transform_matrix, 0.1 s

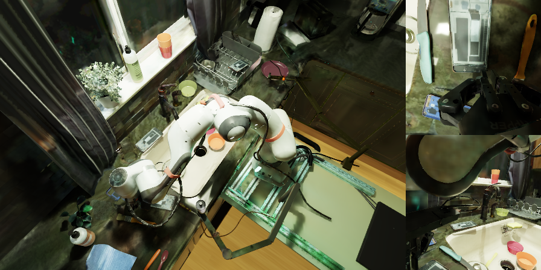R 601 -371 37, 0 -1 -100, 89 45 -1, 16. Camera 652 64 1182, -41 -32 -85, -62 79 0
matrix: -0.451 0.893 -0.003 0.601 0.893 0.451 -0.006 -0.371 -0.003 -0.005 -1.000 0.037; gripper: 0.016

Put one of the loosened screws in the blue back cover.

matrix: -0.451 0.893 -0.006 0.598 0.893 0.451 -0.003 -0.370 0.000 -0.006 -1.000 0.035
